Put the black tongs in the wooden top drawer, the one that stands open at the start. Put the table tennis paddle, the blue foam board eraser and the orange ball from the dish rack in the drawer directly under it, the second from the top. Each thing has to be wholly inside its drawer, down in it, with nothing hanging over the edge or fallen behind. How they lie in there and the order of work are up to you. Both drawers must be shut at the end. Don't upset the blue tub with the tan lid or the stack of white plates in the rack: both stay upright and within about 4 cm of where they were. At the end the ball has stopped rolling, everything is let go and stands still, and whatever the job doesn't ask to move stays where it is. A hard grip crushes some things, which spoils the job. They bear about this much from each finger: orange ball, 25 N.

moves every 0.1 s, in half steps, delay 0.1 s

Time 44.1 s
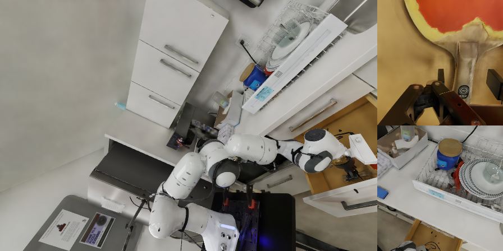C509 R491724396484598509448499415059e440562379

R504504500e499506487
R504500500
R505498498
R503500497
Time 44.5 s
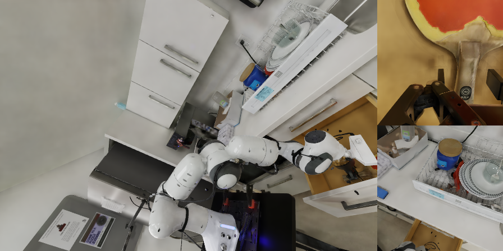C509 R491725396485598510446501416059e440563378

hold
hold
hold
hold
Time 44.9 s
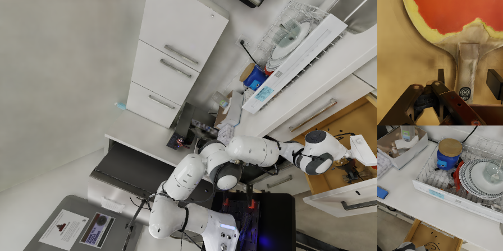C509 R491725396485598510446501416059e440563377

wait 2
R500474500
R500448500
R500394500
R494344500
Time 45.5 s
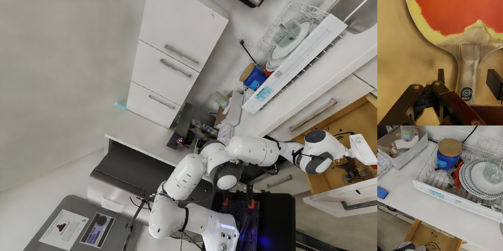C509 R493723396487599510446501416059e440560377

R481300506
R467274509
R445266522499498504528
R426268532497498503528
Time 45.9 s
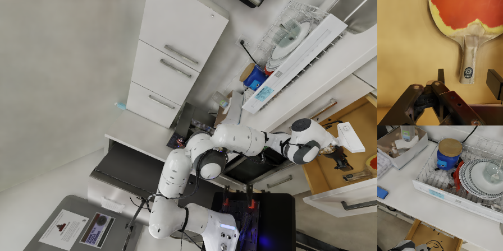C509 R497702398488599510446502416060e443541377

R407280551497498503525
R396290562495498502516e433282526
R393298569494498500507
R394302572493498497500
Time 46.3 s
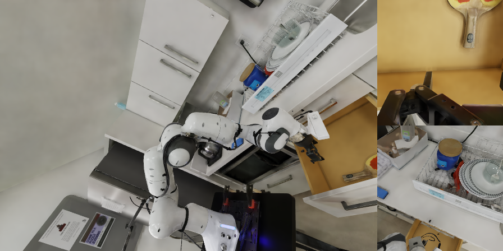C509 R491674408488599510447503415087e438514380

R398306569491498497500
R400308567491498495500
R396314572491500497500
R389322574491500497500
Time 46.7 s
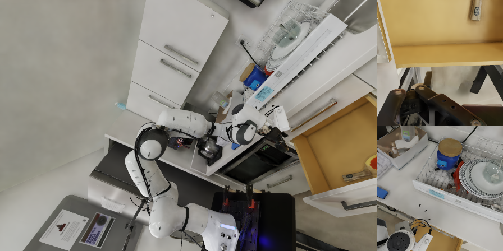C509 R482649423491599509448503414087e427492386

R378340583490502498500
R368356590490502498500
R359384599492502499500
R355406604493502497500
